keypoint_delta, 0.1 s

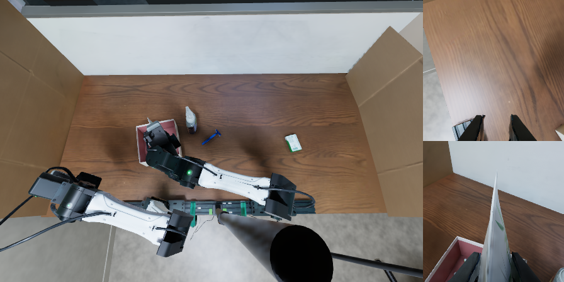R -199 602 243, -48 29 82, 85 -4 52, 18. L -440 641 49, -53 83 19, 33 0 95, 19. Camera 907, 0 95 32, 100 0 0

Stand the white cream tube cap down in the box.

R460500492516491513485494494 L500500500502500504499500496
